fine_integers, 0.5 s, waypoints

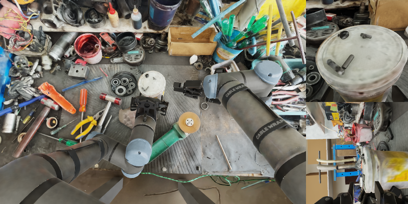R 545 -103 131, 20 97 -14, -5 -14 -99, 35. L 534 -4 49, 79 -10 -60, -13 -99 0, 88. Camera 305 -19 793, 26 1 -97, 3 -100 0
54505,-10264,13078,-17075,1919,-1404,3490,53363,-426,4949,27542,-1724,13762,8760

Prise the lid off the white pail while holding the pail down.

54656,-9498,11239,-16610,1864,-1438,3437,54106,-525,4659,27602,-1772,13775,6960
